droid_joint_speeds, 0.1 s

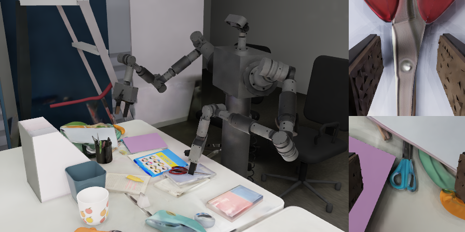R joints 143 -87 -87 -84 29 111 3, 558 -217 165, 27 13 -95, 45 -89 1, 60. L joints 65 61 -44 -122 -42 82 -39, 346 299 39, 17 -12 -98, -58 -82 0, 35. Camera 934 1675 846, -32 -88 -34, -94 34 0

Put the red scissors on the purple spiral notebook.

[0.00, 0.00, 0.00, 0.00, 0.00, 0.00, 0.00, 0.23, -0.03, -0.02, -0.05, -0.08, -0.05, 0.07, -0.03, 0.56]
